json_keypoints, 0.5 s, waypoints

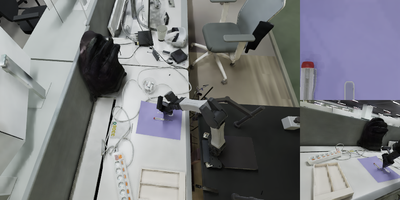R 325 -266 19, 54 -4 -84, -9 -100 -1, 9. Camera 415 208 1155, 2 -45 -89, -100 -6 0
{"arm": {"points": [259.5, -260.5, 119.7, 326.0, -251.4, 19.2, 323.4, -280.0, 19.0]}}

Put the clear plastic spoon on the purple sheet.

{"arm": {"points": [263.2, -262.0, 121.8, 331.3, -256.9, 22.6, 329.6, -276.8, 22.5]}}
